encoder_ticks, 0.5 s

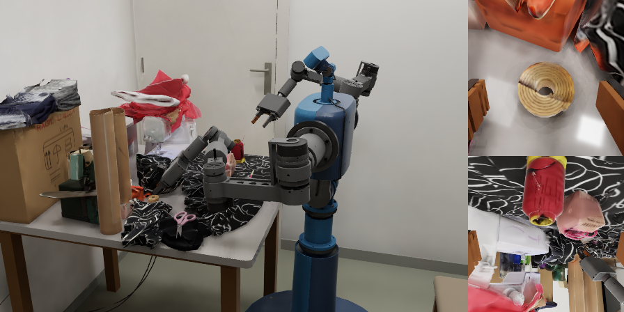R joints 14 -7 -103 -49 -73 -54, 385 -435 165, 40 66 -64, -85 52 0, 68. L joints 6 91 -67 -42 86 -89, 563 172 64, 64 21 -74, 31 -95 0, 53. Camera -337 1655 812, 35 -87 -34, -93 -38 0
2207,1969,879,1490,1221,1432,68,2111,3084,1284,1565,3029,1039,53

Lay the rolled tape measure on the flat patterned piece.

2207,1969,879,1490,1221,1432,68,2119,3070,1308,1538,2968,1102,53
